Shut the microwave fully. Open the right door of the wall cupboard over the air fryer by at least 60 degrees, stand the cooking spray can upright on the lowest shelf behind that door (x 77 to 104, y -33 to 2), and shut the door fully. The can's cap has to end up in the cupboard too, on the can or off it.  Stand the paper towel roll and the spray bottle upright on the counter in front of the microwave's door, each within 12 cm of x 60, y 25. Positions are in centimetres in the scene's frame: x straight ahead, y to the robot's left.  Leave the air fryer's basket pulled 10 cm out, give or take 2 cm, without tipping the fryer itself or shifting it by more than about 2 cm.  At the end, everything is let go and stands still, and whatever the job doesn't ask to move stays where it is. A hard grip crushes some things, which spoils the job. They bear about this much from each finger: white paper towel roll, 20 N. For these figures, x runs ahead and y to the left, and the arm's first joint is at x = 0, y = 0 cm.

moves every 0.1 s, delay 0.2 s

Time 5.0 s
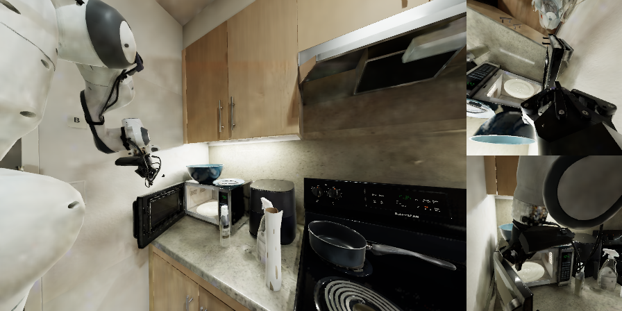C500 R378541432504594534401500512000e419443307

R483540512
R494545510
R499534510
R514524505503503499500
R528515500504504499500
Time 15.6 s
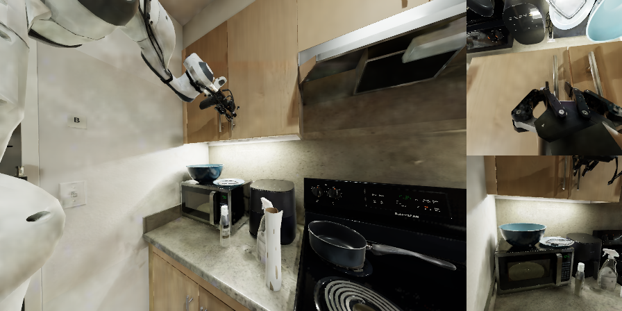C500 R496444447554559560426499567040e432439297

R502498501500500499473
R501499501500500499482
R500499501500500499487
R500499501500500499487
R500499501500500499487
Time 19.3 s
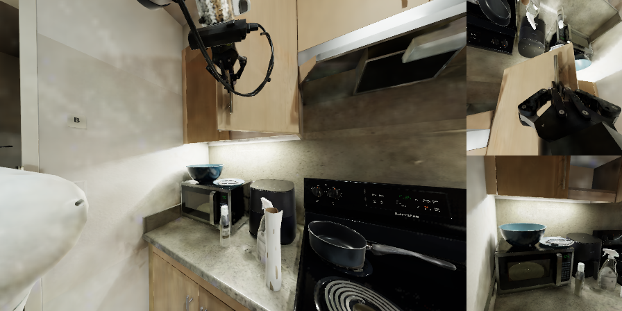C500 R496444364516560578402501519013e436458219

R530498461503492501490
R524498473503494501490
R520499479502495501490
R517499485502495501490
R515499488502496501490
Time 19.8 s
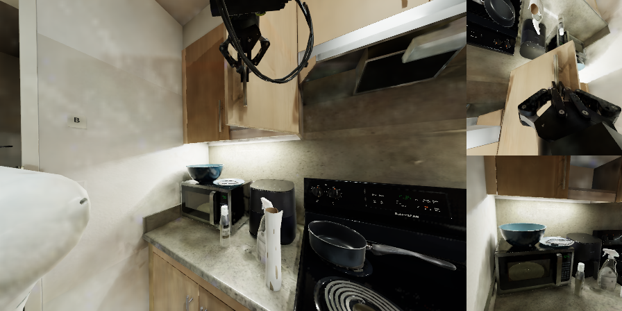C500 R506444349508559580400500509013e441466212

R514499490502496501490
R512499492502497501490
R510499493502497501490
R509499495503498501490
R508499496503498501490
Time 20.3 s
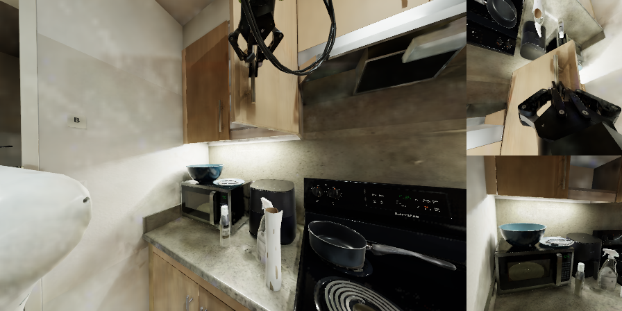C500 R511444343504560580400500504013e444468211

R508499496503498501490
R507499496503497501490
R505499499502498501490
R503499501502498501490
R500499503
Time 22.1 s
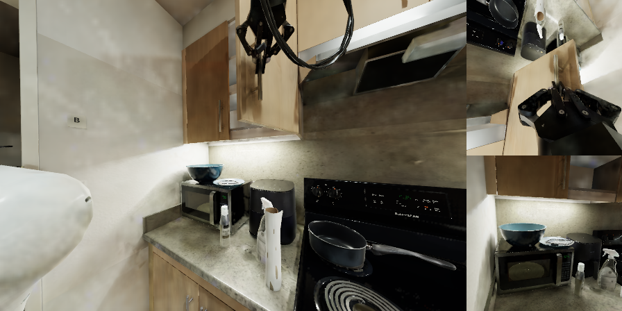C500 R515444339501560580400500502013e446469211

R496497503502499500525
R494496501501499500517
R494496499501500500508
R491505486
R488514474500502499500
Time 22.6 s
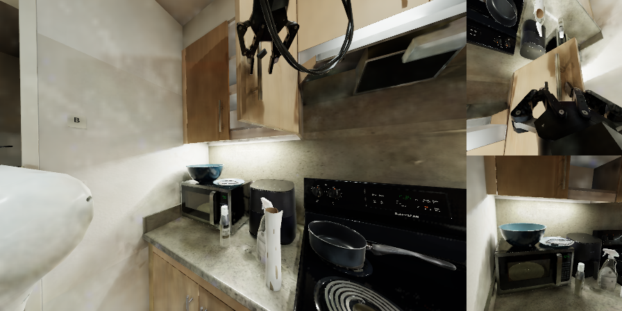C500 R515444341500558582400499501048e446469211

R486521466
R476527470496509501500
R467530478494516502500
R458533488491521503500
R456535495490525503500
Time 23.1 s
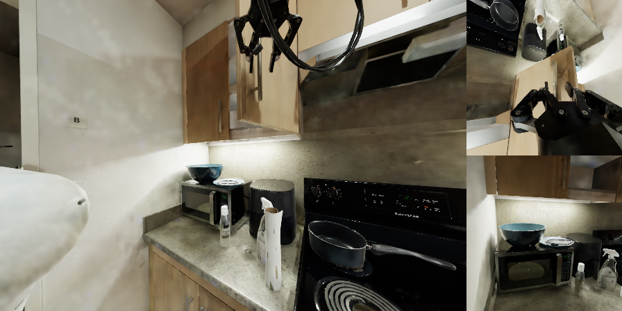C500 R513447334504558581400499505048e439472208

R467531497492522502500
R469532497493523501500
R470534497493524502500
R475528496494520501500
R474531498494522501500
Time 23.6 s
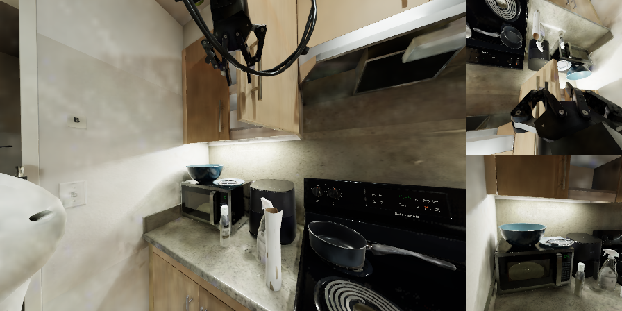C500 R499456334519567572404497528048e419471207

R474534500493525501500
R481528499495521501500
R482531502495523500500
R484533504495525499500
R484537509497529497508
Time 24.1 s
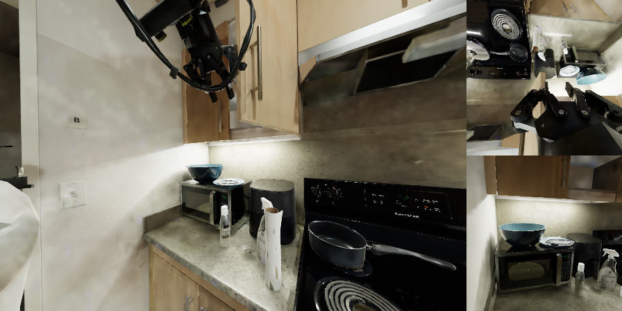C500 R489465337532573560413497549048e404470210

R486538512499531495508
R491540514501533493512
R495540514502533492507
R499540517502533492512
R502539520502533492507
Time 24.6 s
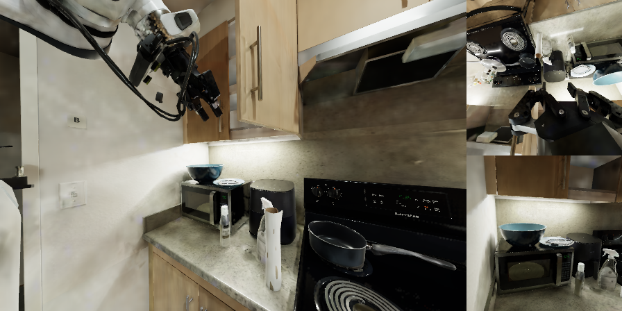C500 R480476344549573547431499573061e390469218

R504539522502532492511
R506539524502531492506
R508530518502524494505
R507530518502523494506
R506531518503523495507
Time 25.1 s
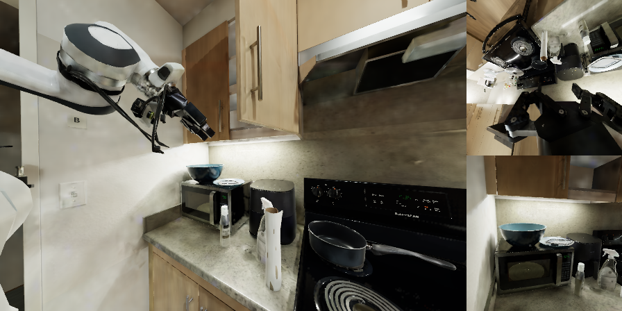C500 R477490354568568528460501592077e376466233

R504527518502521495500
R504530521502519494505
R504532523502516494500
R503535524502515494500
R503538524502510495500
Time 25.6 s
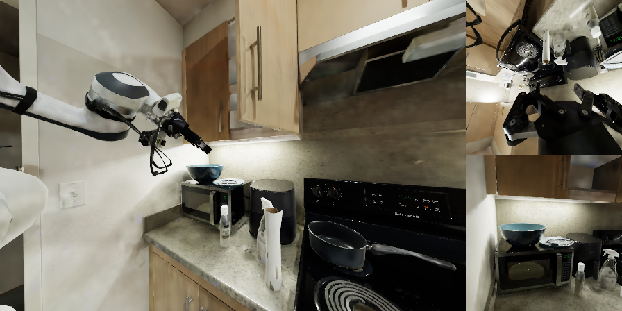C500 R476502363576564514481501598086e370462249

R502539524502505495500
R502539523502502495500
R504529515501501496500
R505531513501501495500
R505534513501500495500
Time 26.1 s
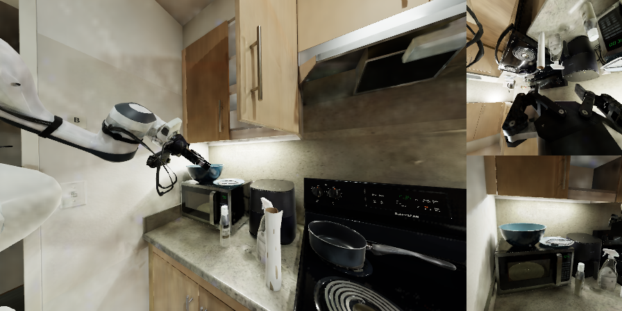C500 R474516374579560512486499599088e368460263

R504540515501500494500
R506533509500501495500
R506534510500501495500
R506535512500500495500
R504540515501499495500
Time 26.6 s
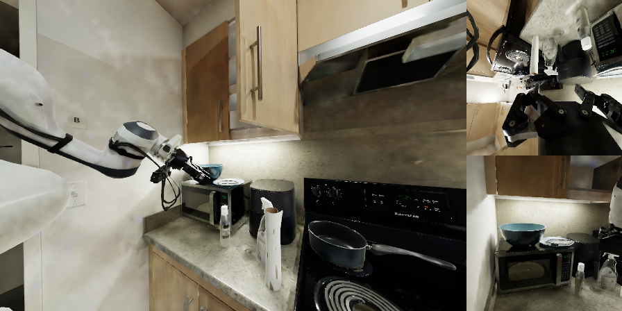C500 R472528381580558515482499598088e367460272

R506532511501500495500
R506533512501500495500
R505534514500500495500
R504539517500500494500
R507530512500501494500
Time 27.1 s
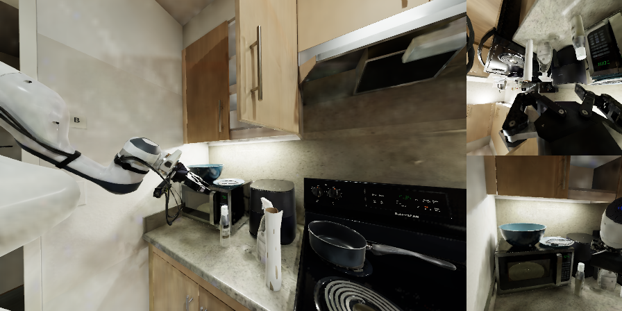C500 R471541388580556520477498597088e365462282

R508530513501500494500
R509531515501500493500
R508536517501499492500
R510529512501500492500
R511530512501500491500
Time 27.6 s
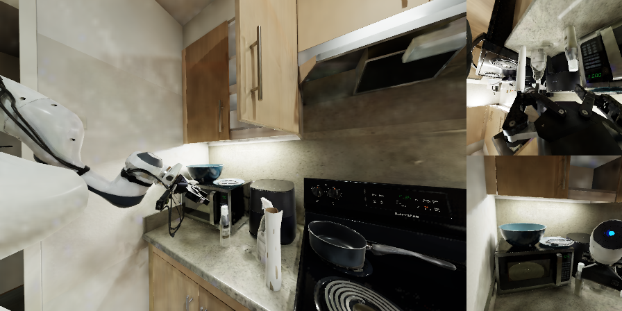C500 R468555395579556523473498596088e364467293

R511533514501500491500
R509539517501499491500
R512531512501500492500
R513533513501500492500
R513535515502500492500
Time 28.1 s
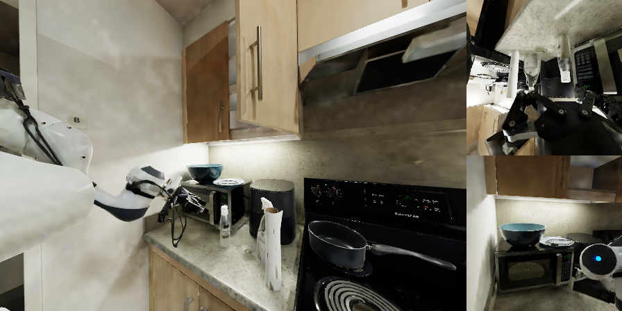C500 R465567402580553527469498595088e360477302

R511539517502500493500
R513534513502500493500
R514532511501500493500
R515528509501501493500
R514526507501501494500
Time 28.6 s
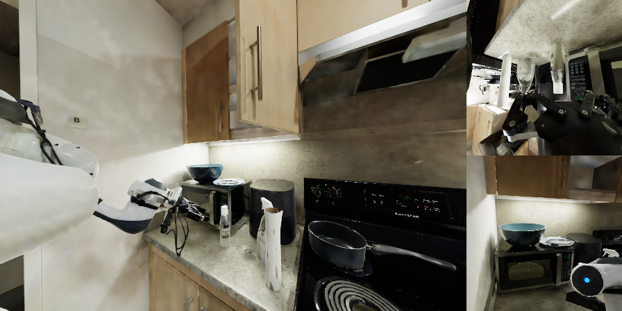C500 R464578409581550531465499594088e358488310

R514524506502501495500
R515521504502501495500
R516519502502502495500
R516517500501502496500
R515516499501502496500
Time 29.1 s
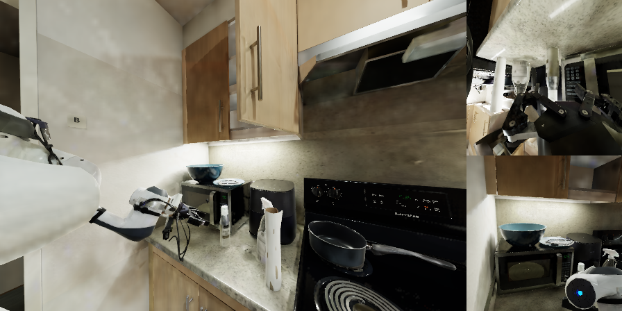C500 R463585414581548533463499593088e357497313

R515516499501502496500
R515516499501502497500
R516514497501502497500
R517512496501503497500
R517510494501503497500
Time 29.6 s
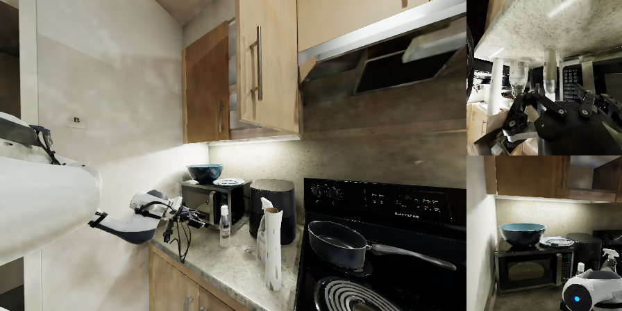C500 R462588416581547534461500592088e356501314

R516509494501503497500
R516509493501503497500
R516508493501503498500
R515507494501503498500
R510504496
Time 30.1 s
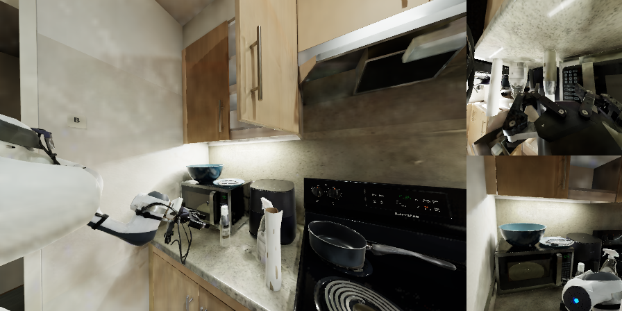C500 R464590416582546534462500592088e356502315

R504502499
hold
R498499500
R498499500
R498499499
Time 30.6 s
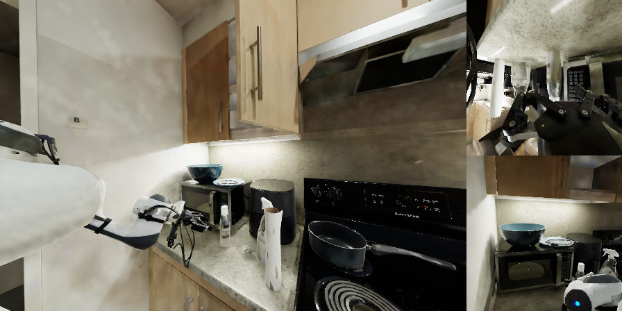C500 R467591415584544533464499593088e357506317

R499499499
R499499499
R499499499
R499499499
R499499499
R499499499
R509508504
R520518509
R526523512
R536527517
R541528520
R533522517
R531518517
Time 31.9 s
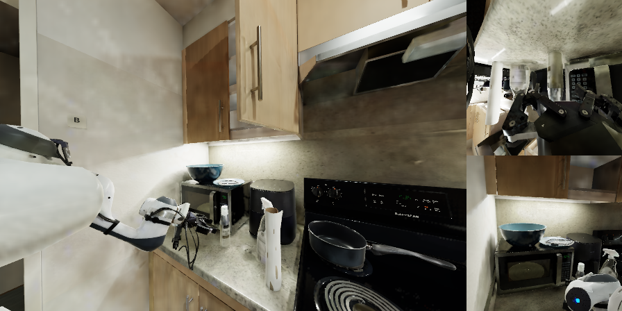C500 R473596417583546532465499594088e360509322

R529515517499498498500
R522511515
R518510512
R512508509
R507506506
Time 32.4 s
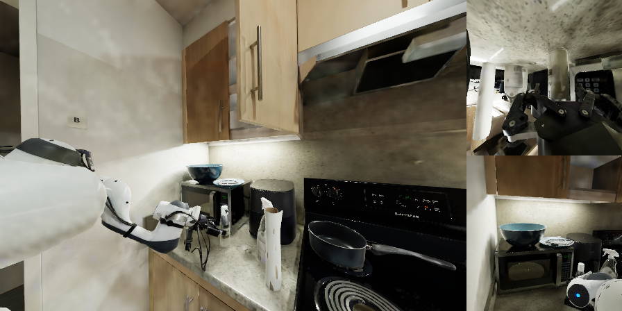C500 R484601421583545532465498594088e366515330

R504505504499498498460
R503505503499498499460
R503504503499499499460
R503504503499499499460
R503504502499499499460
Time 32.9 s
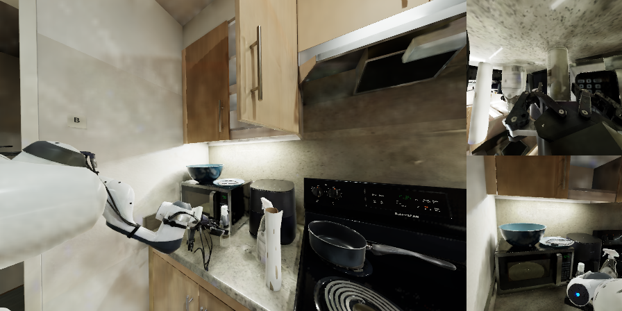C500 R485601422583545533464498593071e368517332

R503503502499499499460
R502503501499499499460
R502503501499499499460
R501503500499500500460
R501503500
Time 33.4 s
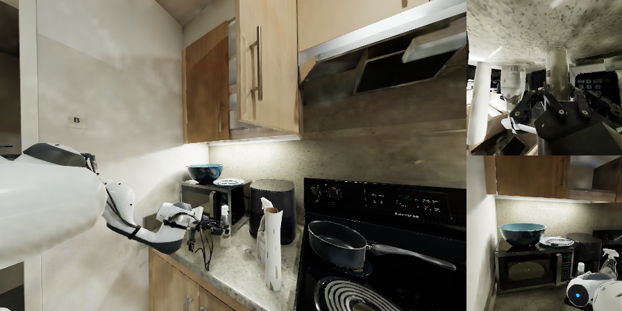C500 R486602423583544533464499593053e368518332

R501503500
R500503499
R500503499
R499479498
R499455498
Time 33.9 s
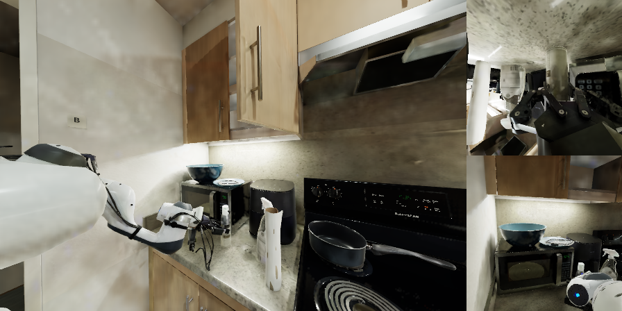C500 R486602423584544533464499593053e368518332

R500432493500497500490
R500412488500494501490
R498428483500496502490
R497430475499495503490
R495431471499494503490
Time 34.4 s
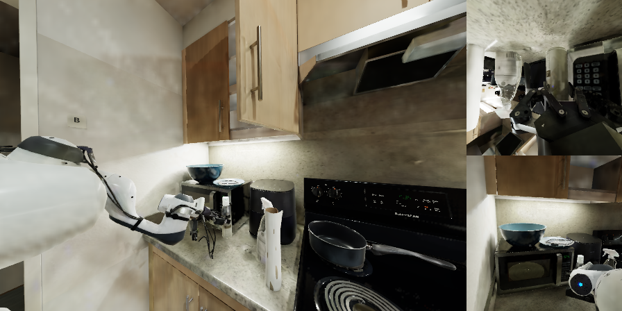C500 R487587426583542538458500591053e367512331

R496421470499491503490
R497416467499491503490
R497417465499491504490
R497421464498491505490
R497425464498491506490
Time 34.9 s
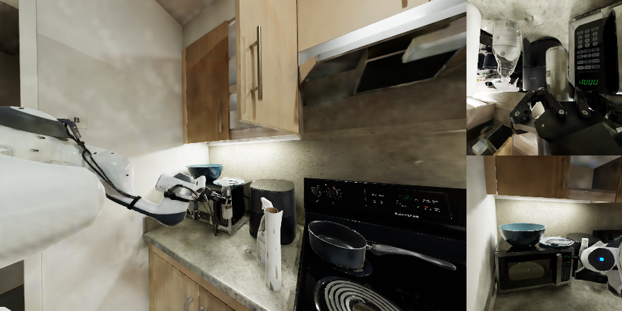C500 R488560422578540548448501585053e366496325

R497429464498490506490
R497432464497490507490
R498436465497489508490
R498440467497489509490
R498444470497488509490
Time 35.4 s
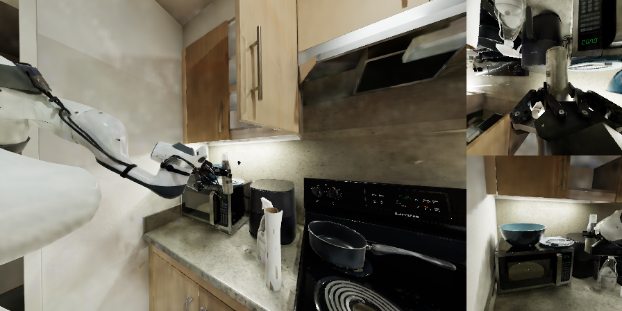C500 R489526415573537558437503578053e369472312

R501449476496486509490
R504454482494485509490
R508458493494489509490
R511460505493494509490
R514463520493499508490
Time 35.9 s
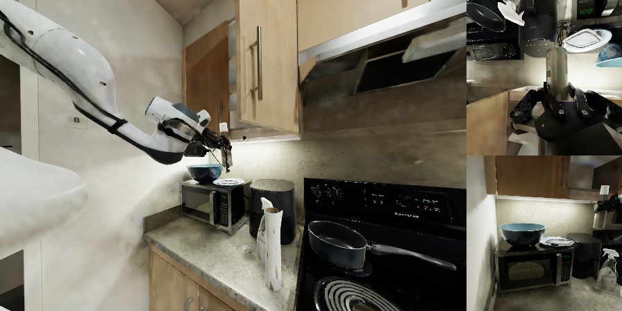C500 R488491407563536569425501567053e383449286

R515464531493502507490
R518466541494504505490
R521467548494505505490
R525469553494506505490
R527470557495506505490
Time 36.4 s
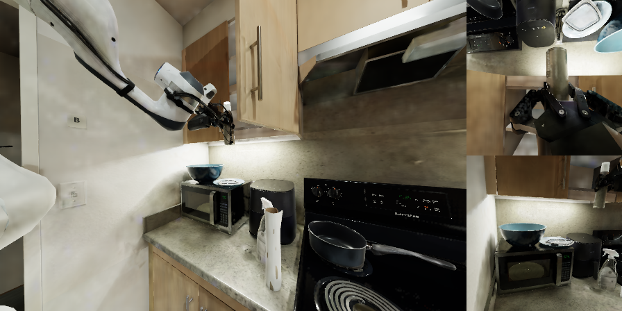C500 R492466413562538569426500567053e403439271

R529469558495505505490
R532467556495505505490
R536462549495503505490
R539458544495502504490
R532478533496501504490
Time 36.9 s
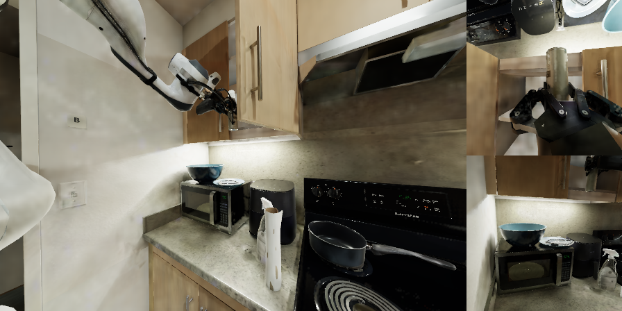C500 R498444429566540564430499572053e416436281

R523500525495500504490
R514520519495500505490
R509529514494500505490
R506530510494500504490
R505529508494501504490
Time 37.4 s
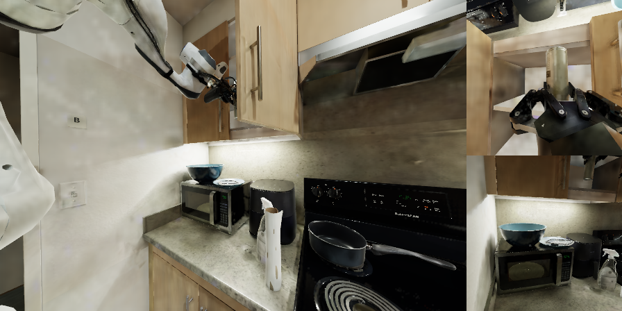C500 R506428437566539564431498572053e427437289

R505524507495500503490
R504516505497500502490
R504507502
R503501499
R501497497
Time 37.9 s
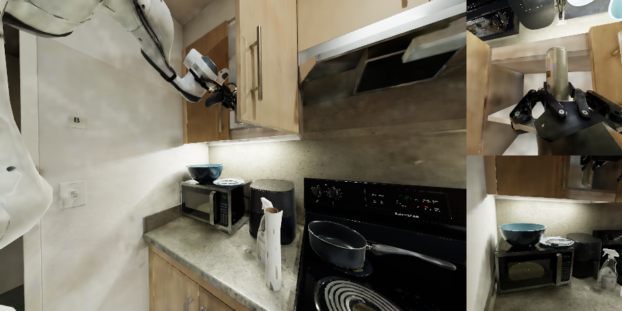C500 R507436440564545562431499572053e430437291

R500497497
R500498497
R500499497
R500500497
R500500497
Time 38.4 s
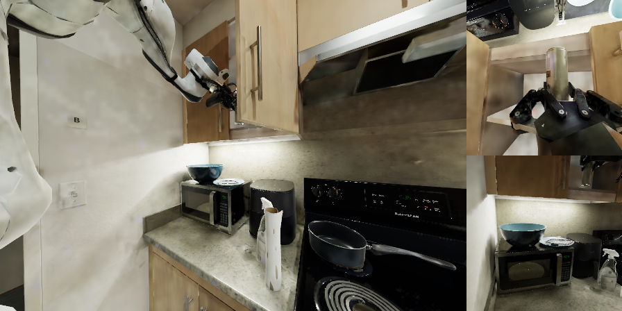C500 R507436440564545562431499572053e431438292

R499500497
R499500497
R499501498
R499501498
R500502498
R500502498
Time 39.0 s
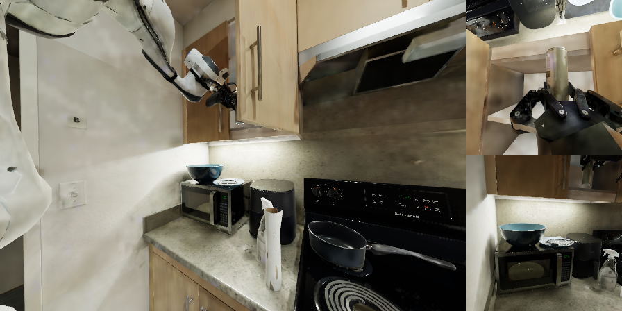C500 R507435439564545562431499572053e431438292

R505503504
R510502509
R518502518
R525501527
R531499535
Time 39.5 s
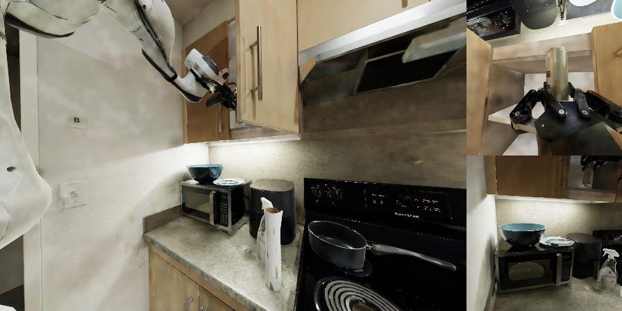C500 R508436439565545561431501573053e431438292

R534498540
R535497542503499502490
R535497543503499502490
R532496540503499502490
R529496536
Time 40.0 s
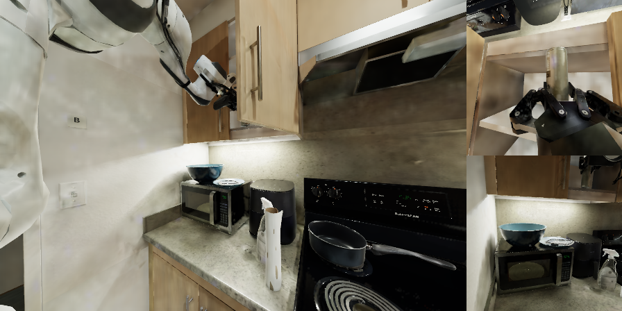C500 R517437446566545560432502573053e440441300

R525496531
R522496527
R518497522
R515499518
R512502514
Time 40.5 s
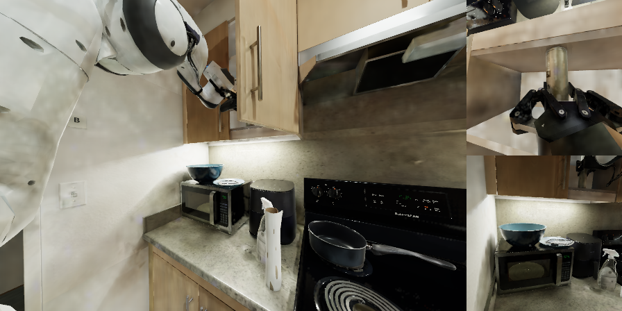C500 R525437455565545561431501573053e449447309

R509504511
R508504509
R507504508
R507503507501500501535
R507503507501500501535
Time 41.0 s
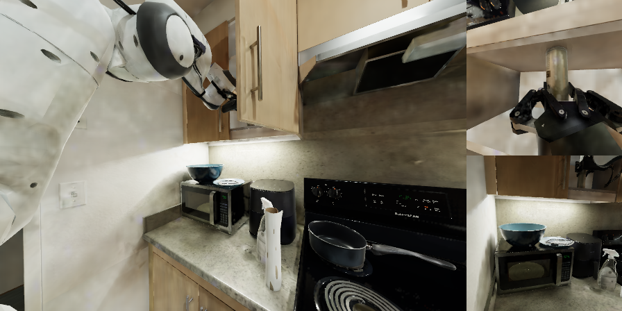C500 R526437457565545561431500573053e451449312

R506503507501500501535
R506504507501500501527
R505504506501500501519
R504503505500500500510
R495502496
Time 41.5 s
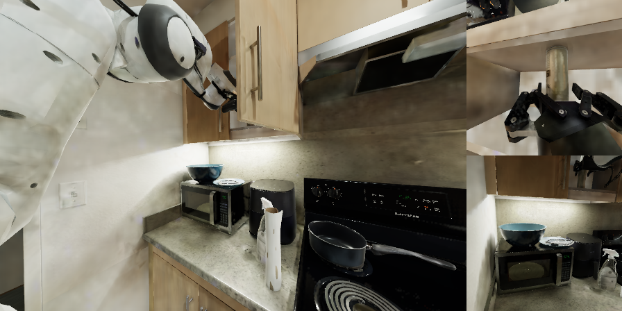C500 R527437457565545562431500573082e451450312

R485502487
R476502477
R467503467
R463503458
R461505451501502502500
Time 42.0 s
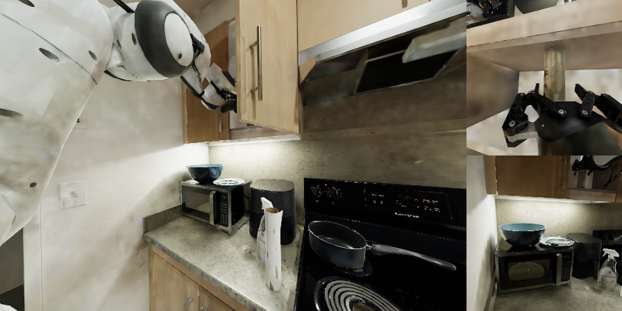C500 R524437457565544562430501572088e449448310

R461507448501502503500
R471510455501503503500
R472509456500503502500
R470507457501502502500
R465505457
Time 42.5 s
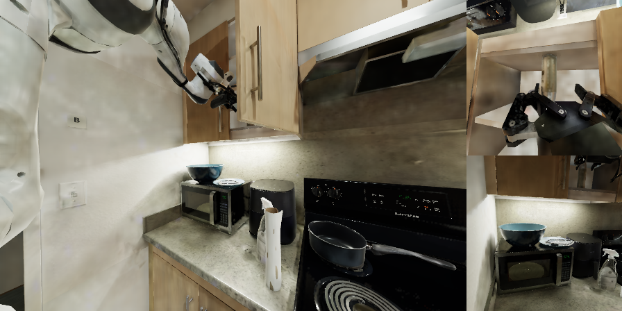C500 R511434446565544563430501571088e437440298

R472505463
R471502462500499502490
R469499463500497502490
R465496463500495501493
R471499469500496500500
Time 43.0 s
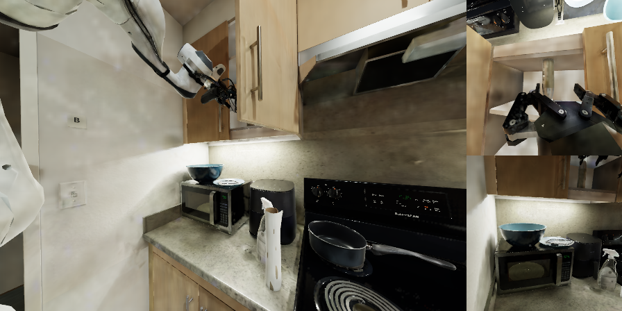C500 R500431436564544563430500571081e426437288

R470498468500496500493
R468498468499495501493
R465495467499494501495
R472498472500496501500
R471498470499496501493
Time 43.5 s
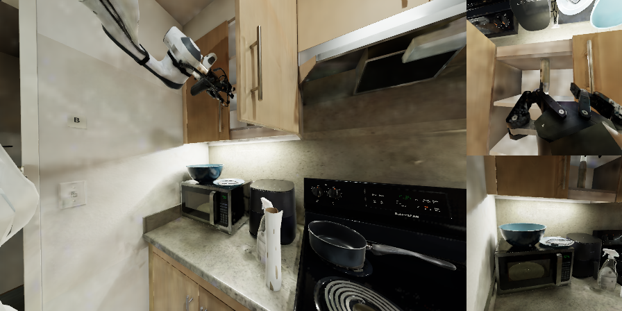C500 R489425427560544567426500567071e417436278

R469499469499496501493
R467498468498496501495
R472501472498497501500
R474503473498497502493
R478505477498497502493
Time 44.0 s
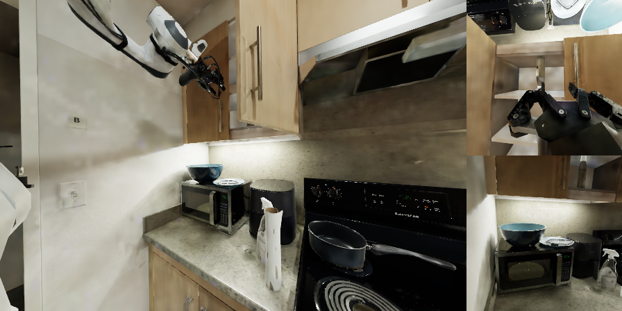C500 R479419419557542571422500563064e411437269

R481506479498497502500
R483507482498498501500
R485508484498498501500
R487509487498498502500
R489510488498498502500
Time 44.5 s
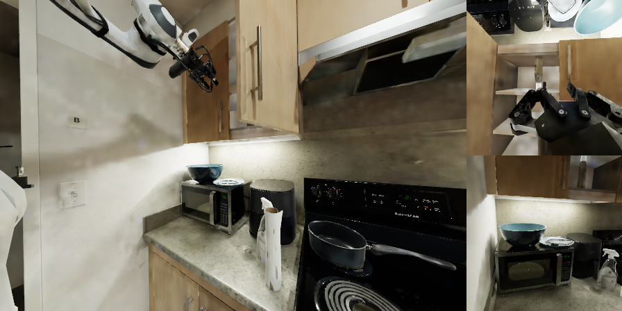C500 R471415413555542572420500560057e408438263

R490510489498498502500
R490510489
R490509489
R491510491
R493511493
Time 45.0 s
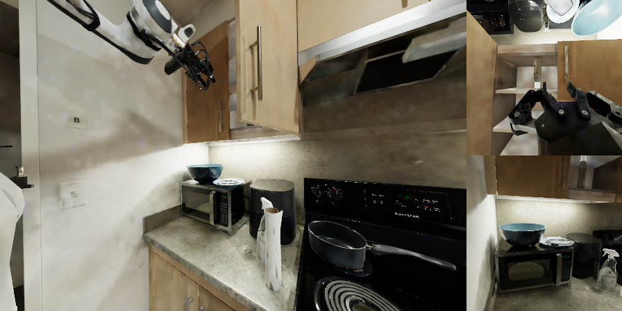C500 R468413411553542573419499559057e407438260

R495513494
R496514495
R497514496
R497511496
R498507496
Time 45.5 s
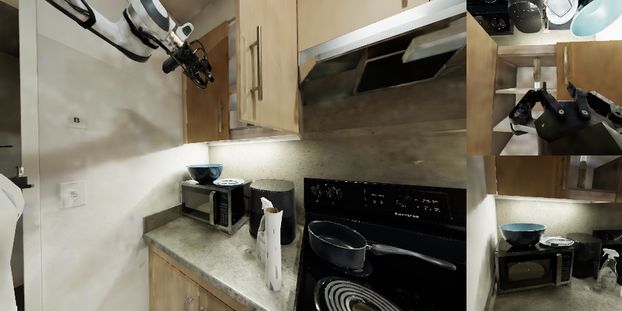C500 R467414409553543573419499559057e407439259

R499503497
hold
hold
R501499501
R501499502
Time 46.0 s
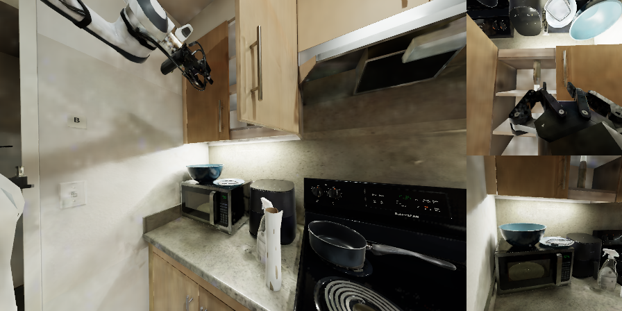C500 R466416408552545573419499558057e405439258

R501499502
R501499502
R501499502
R501499502
R500499502
R500499502
R500498502
R500498502
R500498502
R502496487499498500492
R503495473498496501492
R505493458497495502495
R503496460497496502500
